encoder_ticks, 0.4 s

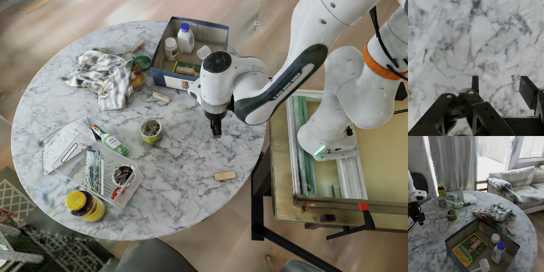R joints 16 -10 -11 -157 -3 148 -1, 386 38 131, -3 0 -100, -15 99 0, 53. Camera 395 498 992, 3 -45 -89, -100 -7 0
2228,1932,1924,260,2010,3727,2036,53

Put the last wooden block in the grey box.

2269,1920,1985,226,2009,3763,2123,53
